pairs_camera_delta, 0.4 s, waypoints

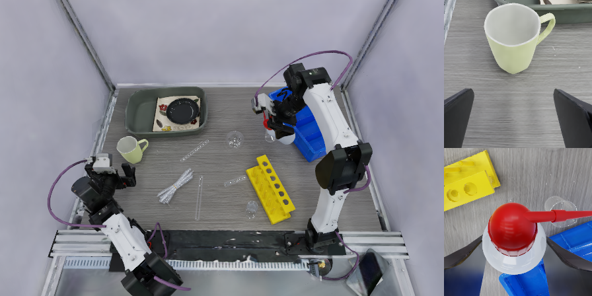R 190 -67 893, -45 45 77, -3 -87 49, 56. L -370 73 926, 1 -69 72, 100 -1 -3, 86. Camera 951, -2 -51 -86

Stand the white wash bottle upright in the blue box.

R: position x=+101 y=-87 z=+26 rotation rx=+7.6 ry=-13.5 rz=+29.4 grip=-41 | L: rotation rx=-0.1 ry=+0.0 rz=-0.1 grip=+1
